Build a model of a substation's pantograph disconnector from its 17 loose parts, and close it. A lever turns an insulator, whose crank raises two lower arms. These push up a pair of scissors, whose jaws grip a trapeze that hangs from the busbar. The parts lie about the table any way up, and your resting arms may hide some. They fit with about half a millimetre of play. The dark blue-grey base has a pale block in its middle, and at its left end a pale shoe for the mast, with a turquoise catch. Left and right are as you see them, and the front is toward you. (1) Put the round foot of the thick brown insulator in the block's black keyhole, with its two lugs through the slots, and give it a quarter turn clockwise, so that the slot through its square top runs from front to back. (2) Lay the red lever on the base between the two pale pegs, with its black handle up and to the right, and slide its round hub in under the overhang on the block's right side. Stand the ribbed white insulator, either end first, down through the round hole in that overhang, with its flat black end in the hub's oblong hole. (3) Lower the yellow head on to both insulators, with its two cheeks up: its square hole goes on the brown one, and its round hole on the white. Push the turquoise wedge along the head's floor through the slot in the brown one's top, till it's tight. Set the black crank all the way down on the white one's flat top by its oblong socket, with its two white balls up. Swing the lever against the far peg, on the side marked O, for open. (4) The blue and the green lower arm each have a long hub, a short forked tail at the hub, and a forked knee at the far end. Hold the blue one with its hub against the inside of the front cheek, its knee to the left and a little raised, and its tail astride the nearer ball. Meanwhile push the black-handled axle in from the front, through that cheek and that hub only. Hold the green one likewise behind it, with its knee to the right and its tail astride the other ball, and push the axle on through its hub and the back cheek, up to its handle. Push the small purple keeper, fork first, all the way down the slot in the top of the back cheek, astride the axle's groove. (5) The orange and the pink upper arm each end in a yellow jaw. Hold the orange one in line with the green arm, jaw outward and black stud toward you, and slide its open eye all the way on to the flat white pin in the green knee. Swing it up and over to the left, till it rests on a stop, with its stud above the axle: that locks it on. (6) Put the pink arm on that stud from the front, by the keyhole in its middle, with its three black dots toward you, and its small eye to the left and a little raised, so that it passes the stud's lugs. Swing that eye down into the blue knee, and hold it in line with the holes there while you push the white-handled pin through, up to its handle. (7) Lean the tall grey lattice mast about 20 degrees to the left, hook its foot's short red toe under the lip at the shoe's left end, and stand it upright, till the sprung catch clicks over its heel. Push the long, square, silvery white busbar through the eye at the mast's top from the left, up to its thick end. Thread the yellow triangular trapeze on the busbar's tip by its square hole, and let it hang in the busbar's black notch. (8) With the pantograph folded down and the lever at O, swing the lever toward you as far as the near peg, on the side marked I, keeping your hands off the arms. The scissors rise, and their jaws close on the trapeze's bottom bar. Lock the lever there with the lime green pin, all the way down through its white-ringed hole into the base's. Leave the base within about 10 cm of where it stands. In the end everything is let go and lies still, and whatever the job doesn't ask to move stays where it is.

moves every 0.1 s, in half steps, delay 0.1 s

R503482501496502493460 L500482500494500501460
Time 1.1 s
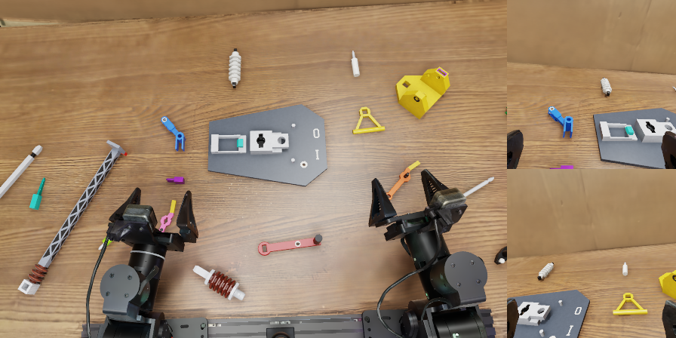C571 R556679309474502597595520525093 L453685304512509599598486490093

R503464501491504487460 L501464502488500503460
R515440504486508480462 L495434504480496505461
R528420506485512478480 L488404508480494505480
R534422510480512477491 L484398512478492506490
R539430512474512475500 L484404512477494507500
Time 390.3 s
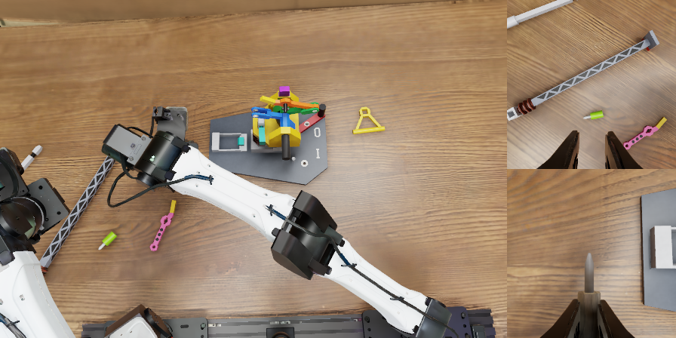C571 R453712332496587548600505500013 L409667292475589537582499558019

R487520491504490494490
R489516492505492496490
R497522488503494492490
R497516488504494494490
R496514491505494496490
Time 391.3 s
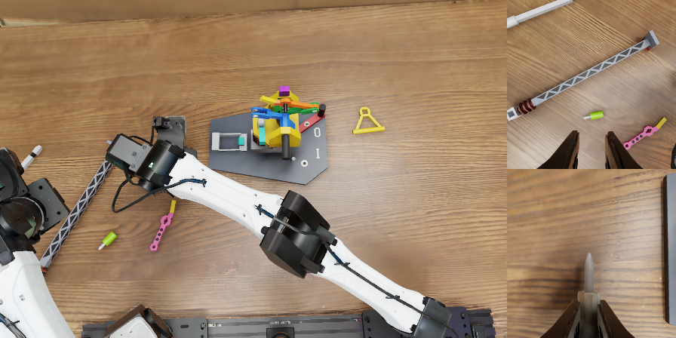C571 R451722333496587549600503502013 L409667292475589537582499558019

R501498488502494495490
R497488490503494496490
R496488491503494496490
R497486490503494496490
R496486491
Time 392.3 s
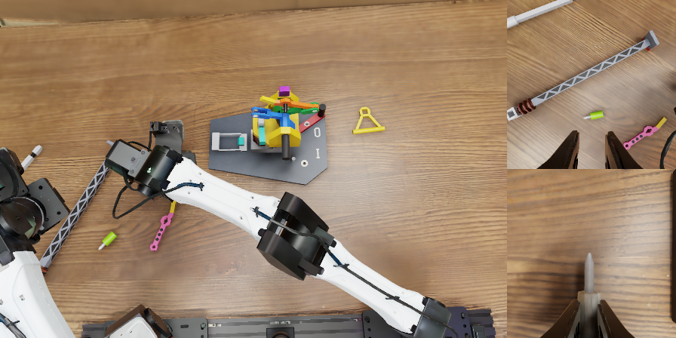C571 R451724331498587549600500505013 L409667292475589537582499558019

R499486503
R499488503
R499490503
R499494503
hold
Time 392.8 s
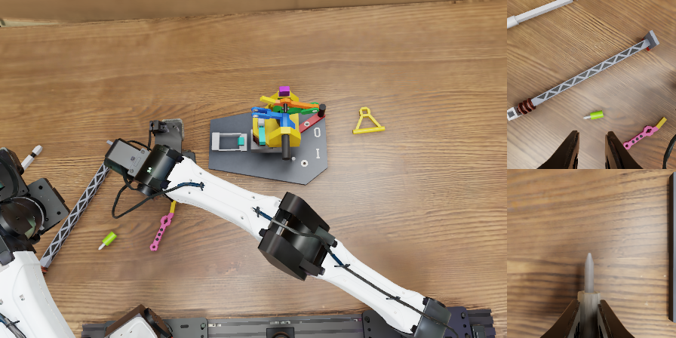C571 R451722331497587549600501505013 L409667292475589537582499558019

hold
hold
R501510502
R503518501
R504522500
R506518499499502498490
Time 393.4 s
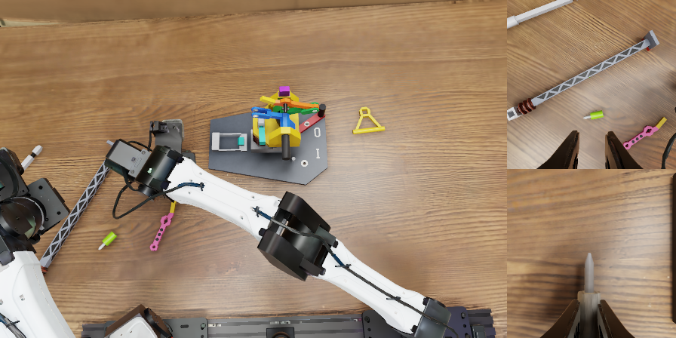C571 R451724331497587550600501505013 L409667292475589537582499558019

R503514501
R499514503
R499520503
R500522500
R504522498
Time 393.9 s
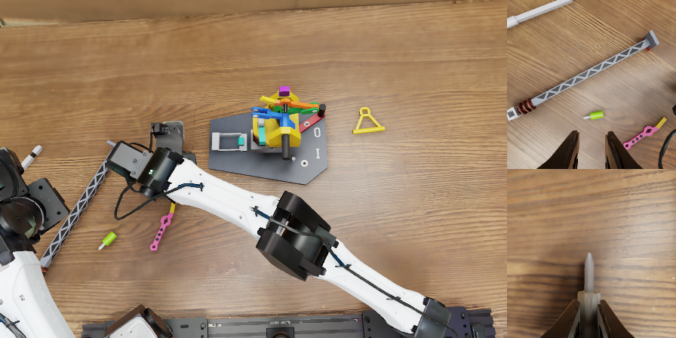C571 R450725332497587550600501505013 L409667292475589537582499558019

R504522498
R504520500
R504518498
R502518499
R504516498
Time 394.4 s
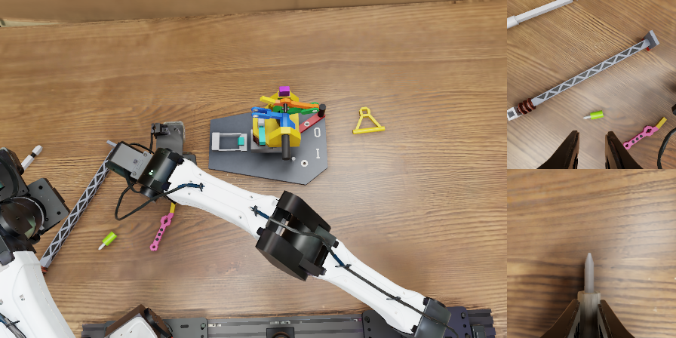C571 R451726332497587550600501505013 L409667292475589537582499558019

R502514499
R502514499
R502512499
R502512499
R502512499
R502512499
R502512499
R502512499
R502512499
R502508499
hold
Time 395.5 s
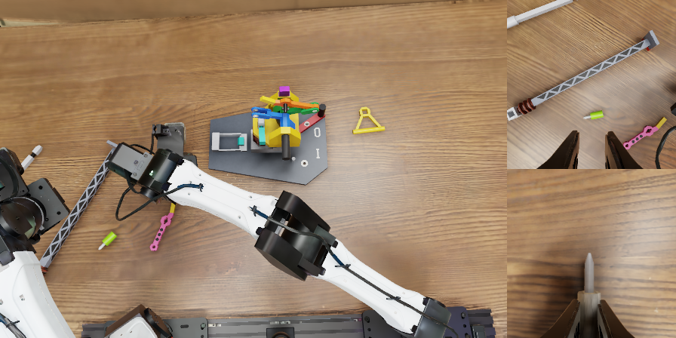C571 R451727331498587550600500504013 L409667292475589537582500558019

hold
hold
R500500500500500500515 L507488505501516502529
R500500500500502500515 L516476510501532502529
R500484491501502502512 L538492504500546500515
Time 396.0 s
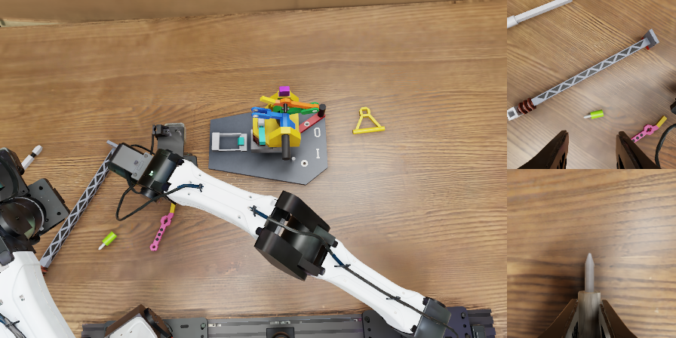C571 R451727331498587550600501504021 L410667292475590537583500556040

R499470480 L555518500499554498500
R503446465496498502500 L566548494498556496500
R503420452493494504500 L571568490497556495500
R518400460491494509500 L564572495497552495500
R528384475492496515500 L557568499497546495500
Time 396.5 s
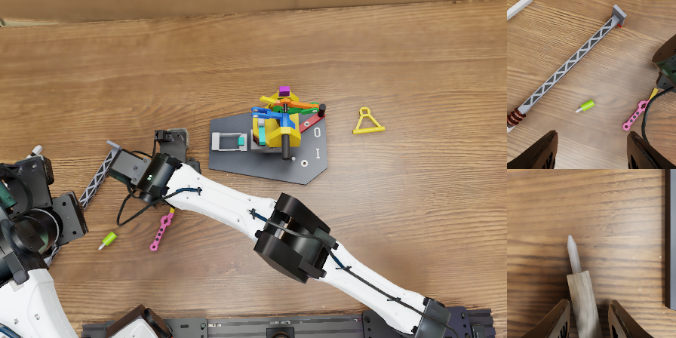C571 R454727327502588547600495504027 L418671290487590542596500530047

R541376489492498520500 L553564499500542496500
R529394495494498519500 L540550500500532496500
R531400496494496519500 L541554498500532496500
R534404488493494517500 L545562500503532496500
R537396480492492520500 L551574495500536496500
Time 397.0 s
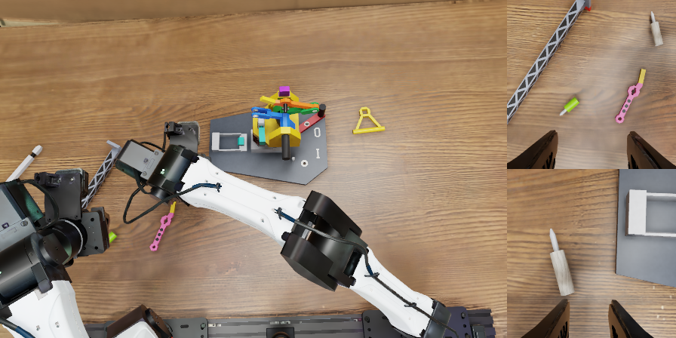C571 R461712324498590544600501503027 L426681289496590544600500509047

R538384477493492521500 L553578494502536495500
R542380477494492521500 L553580494502536495500
R548386474494490519500 L555582493502538495500
R534418479494492514500 L542558495500528496500
R536422478494492514500 L540562496500528496500
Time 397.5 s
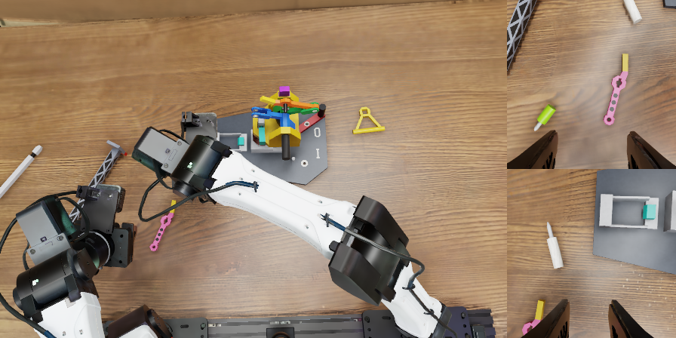C571 R469696320490591541599509505027 L433695288505589546599500489047

R544422472494490514500 L542570499503530496500
R555410466494490514500 L549586496502534495500
R555394466495488518500 L545580496499532494500
R555394466496488520500 L539572499499528494500
R556404464495486518500 L536566500499524494500
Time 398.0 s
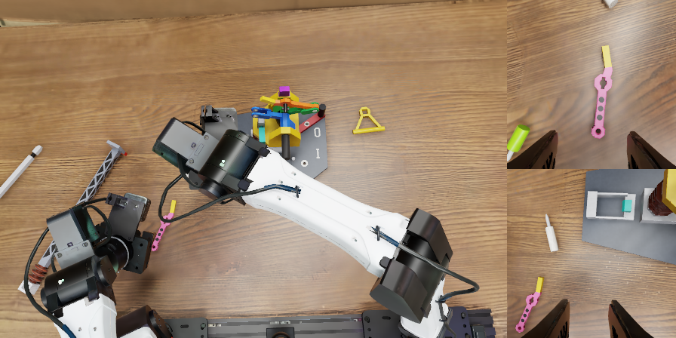C571 R479683315483591537599515507027 L439708290512587548596502472047

R558412465497486517500 L530548497496518493500
R561414466499488516500 L525534492495512494500
R562416467499488516500 L518518496497508495500
R565418468501488515500 L517518494497506495500
R569424468502488513500 L514516493497506495500
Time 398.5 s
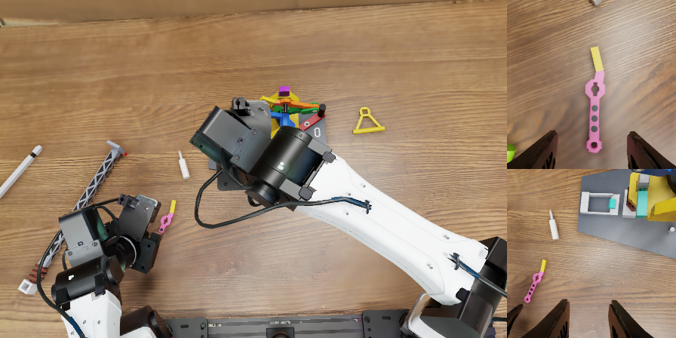C571 R491669311476590537597522510027 L441711290515587548594502467047

R571428467502488513500 L514518493497506495500
R574432468503488512500 L514518493497506495500
R578436468503490510500 L514518493497506495500
R580440468504490509500 L514518493496504493500
R579446470505490506500 L513514494497504495500
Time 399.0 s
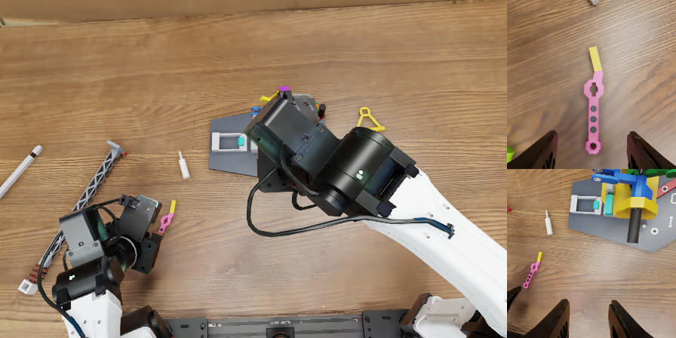C571 R504659307473588538596525511027 L441712290516587547594502466047

R582452471504488505500 L509508496
R583458473504488505500 L506502499
R585466474505490502500
R585472474507490501500
R586478476506492499500
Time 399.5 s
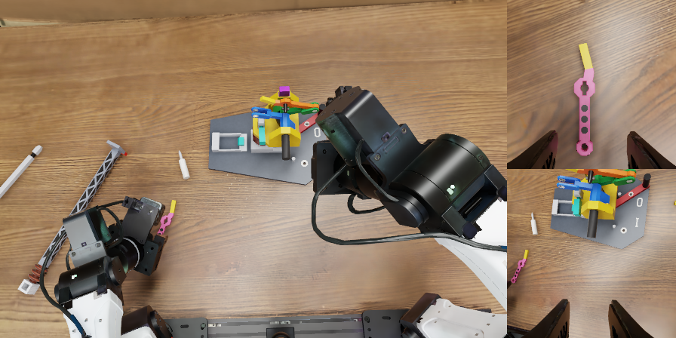C571 R524651305474587541597524510027 L443714290519587546593499464047

R556484477504490500500
R555490480504490500500
R565498482503494496500
R581502483502498495500
R556494482504494498500
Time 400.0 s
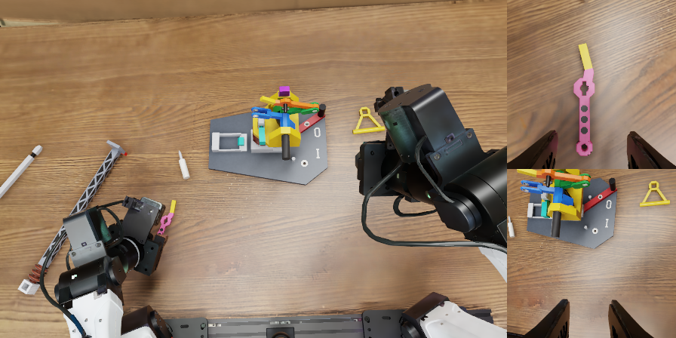C571 R540651305481588544598519506027 L443713290519587546593499464047

R553500485504494498500
R559510489503496496500
R572516492504500494500
R544506490505494497500
R541510493505494497500
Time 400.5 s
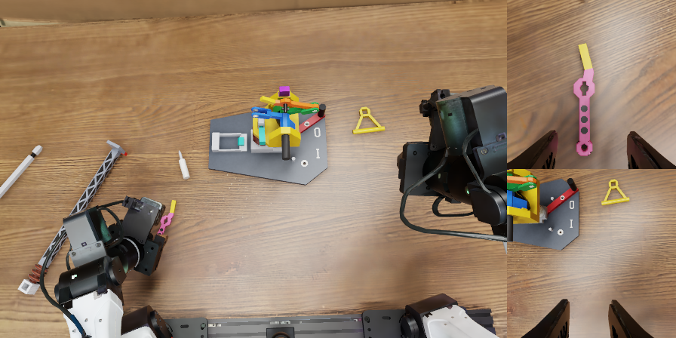C571 R553655306488589544599513499027 L443713290519587546593499464047

R547518497503496496500
R564528498502500495500
R538516495503496496500
R533518495505494496500
R533522499505496496500
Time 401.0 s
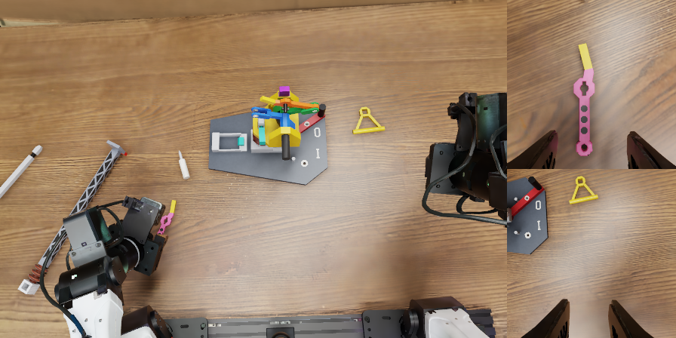C571 R566661308496590543600507493027 L443713290519587546593499464047

R539528499504500494500
R532524498502498495500
R521510497505496496500
R513508496505496497500 L496498502
R509510496505496497500 L495494503
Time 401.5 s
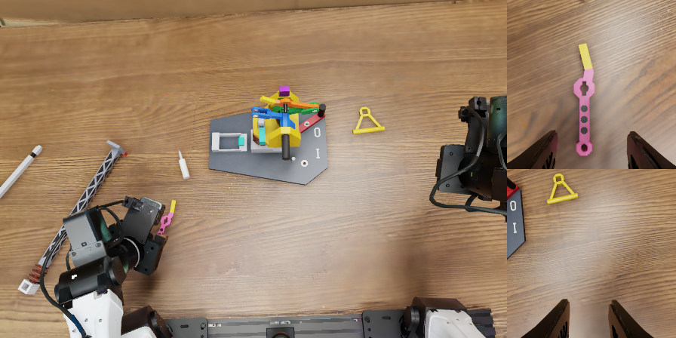C571 R572667309501591542599504490027 L443713290519587546593499464047

R511512495505496497500 L493492504501498502500
R509506496505496497500 L494490505
R508504494505498497500 L492488506
R506504495507498496500 L490486507504496503500
R508504494507498496500 L491484509
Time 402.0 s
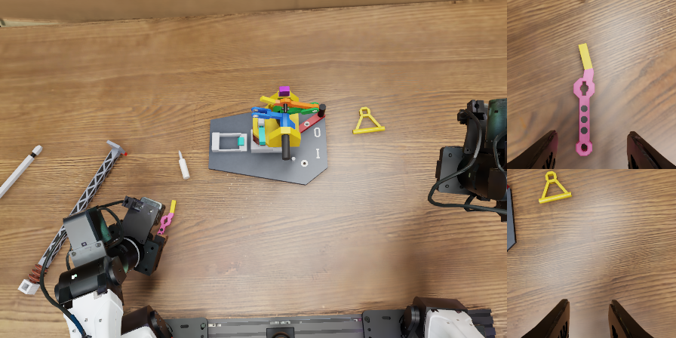C571 R574671310503591542599502489027 L443714290519587546593499464047

R508502494505498497500 L489484510
R505496493506498499500 L488486508
R501492493506496499500 L488484508
R501490493507496501500 L491484509
R499488494507496501500 L491484509
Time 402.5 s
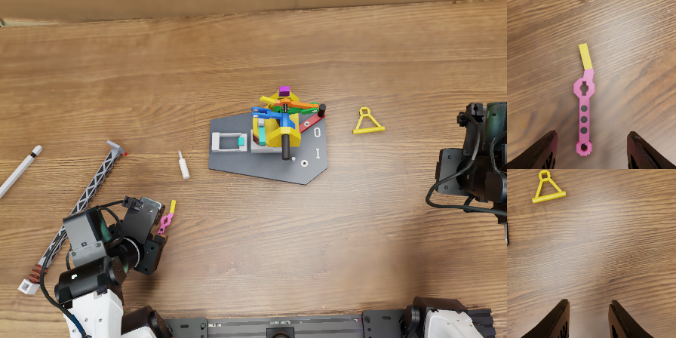C571 R575673310504591542599501488027 L443714290519587546593499464047

R499488494507496501500 L491484509
R496490493505496502500 L491484509
R497492495505496502500 L491486509
R496496497 L493490504
L496496500
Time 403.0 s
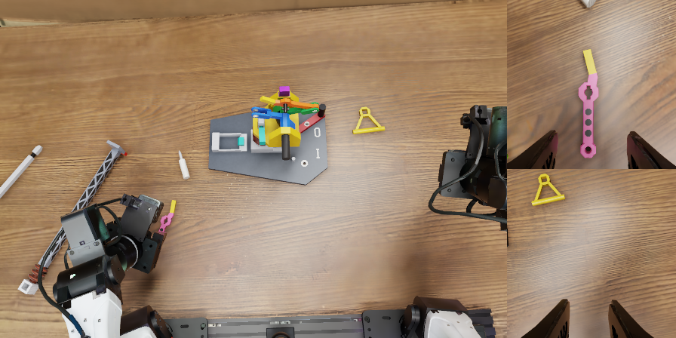C571 R576672309505590544599500489027 L442712291518586548594500465047

R496500500
R496500500
hold
hold
hold
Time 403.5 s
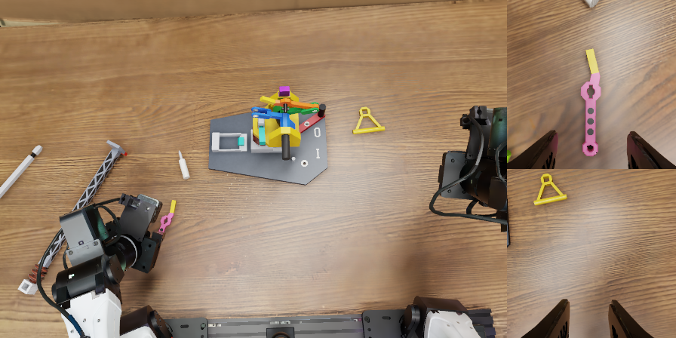C571 R576672309504590544600501490027 L442712291517586548594501465047

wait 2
L504522505495500498500
L508546507488498499500
L510560515490496498500
L517568507489496496500
L517566498489498496500
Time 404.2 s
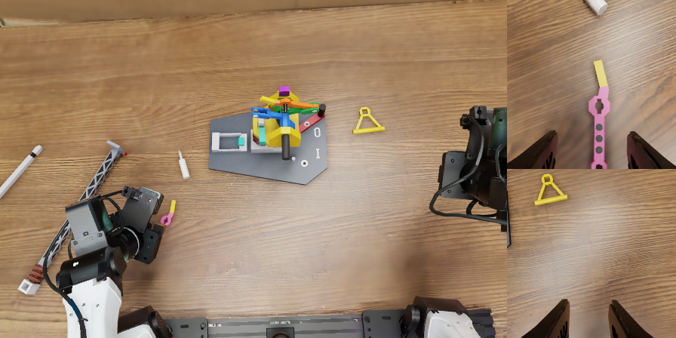C571 R576672309504589545600501490027 L441716296516586548594501466047

L514552488489498496500
L513544489492498497500
L513542491492500497500
L515542490492500497500
L515538486492500497500
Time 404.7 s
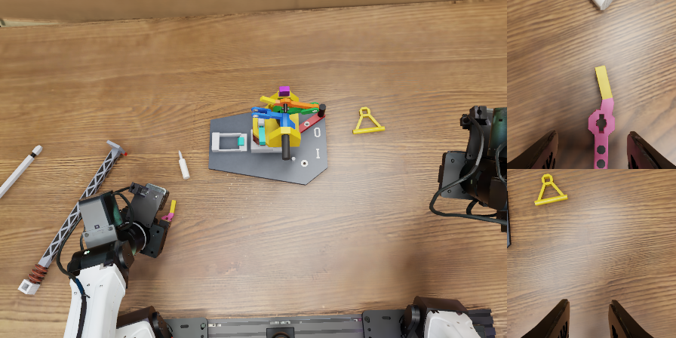C571 R576672309504589545600501490027 L442722299516587547594501466047

L514536488494500496500
L513534491
L515534490495502498500
L517534489
L514532484495502498500
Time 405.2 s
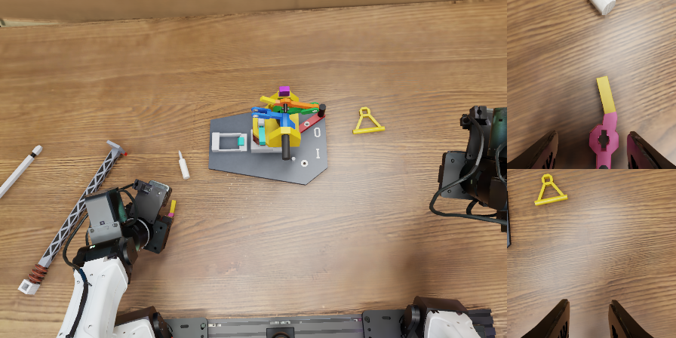C571 R576672309504589545600501490027 L443724301516586548594501466047

L512528479494500496500
L511526477494500496500
L510522480494500496500
L510522480494500496500
L510522480495500498500
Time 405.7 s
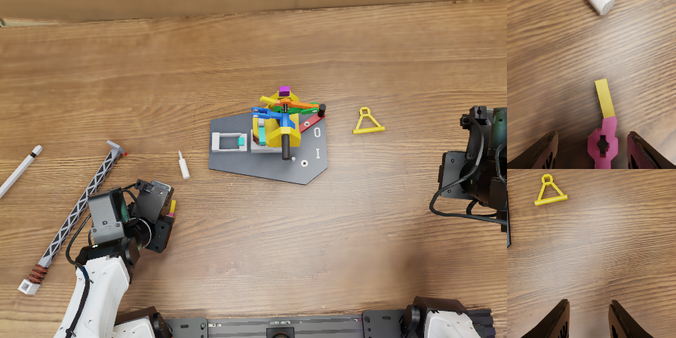C571 R576672309504589545600501490027 L443725301516586548594501466047

L510518484
L507510492
L503504496
hold
hold
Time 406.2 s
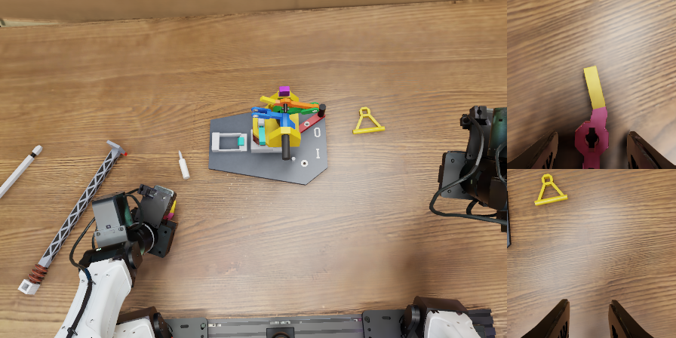C571 R576672309504589545600501490027 L444727299517587546594500466047

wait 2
L500500500500502500460
L500500500500502500460
L501500497499502498475
L501500497497502499479
L500500500500502500479
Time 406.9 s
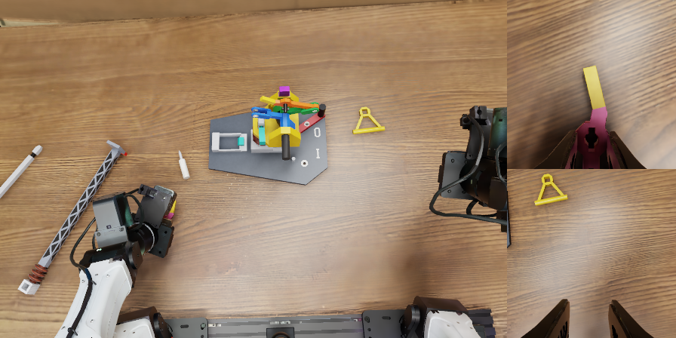C571 R576672309504589545600501490027 L444727299517587546594500466022

L500500500500500500479
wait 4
R490486503500504509500 L497472513505502502490
R480470505500506518500 L495444522511502504490
R471456510502510528500 L491416540521504506490
R475460517504508522500 L489422550525502506490
R454466507498508528500 L495422540524508508490
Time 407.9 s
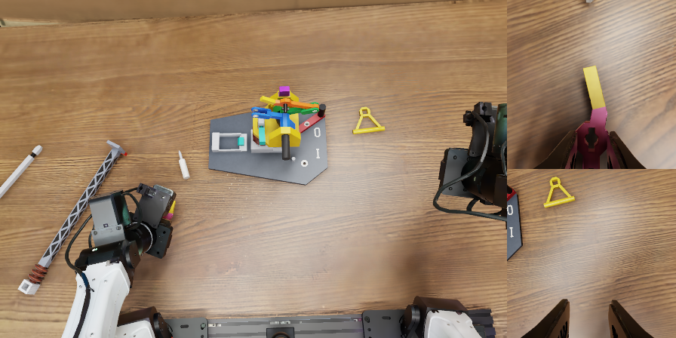C571 R573668309498589545599508487027 L444721300516586548593502464022

R432468498493508535500 L504426518520512510490
R431468500493508535500 L504426518522512509490
R424470499491508536500 L508424525528516511490
R415476495487510537500 L513428522529518513490
R417478494486510536500 L515432522527518514490
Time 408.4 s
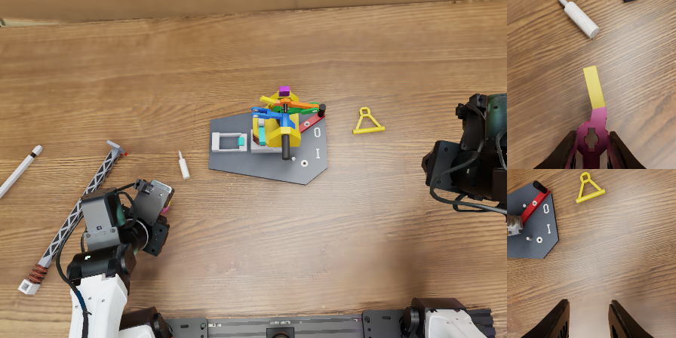C571 R563664308486590541596523484027 L445713300516583553591509459022

R413480496487510537500 L517428525529518515490
R410480497487512537500 L516428528531520514490
R410482497486510536500 L513432527529518515490
R409486500486512536500 L516432528529518515490
R407492497484510535500 L520432528532518515490
